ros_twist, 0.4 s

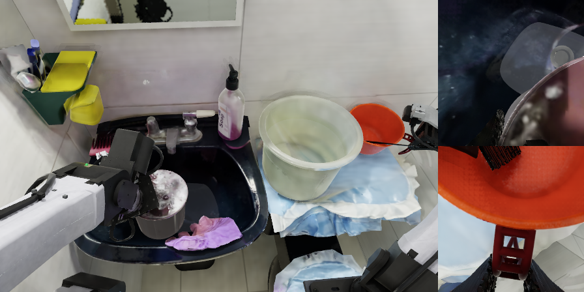R 350 -521 112, 24 22 -94, 84 -53 9, 22. L 215 211 137, 38 14 -91, 33 -94 -1, 12. Camera -52 52 667, 61 -6 -79, -8 -100 1

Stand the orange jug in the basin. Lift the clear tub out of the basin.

right_twist: {linear: {x: -0.044, y: 0.013, z: 0.148}, angular: {x: 0.02, y: -0.06, z: -0.44}}
right_gripper: {position: 0.000}
left_twist: {linear: {x: 0.031, y: 0.036, z: 0.201}, angular: {x: -0.09, y: -0.11, z: -0.44}}
left_gripper: {position: 0.000}
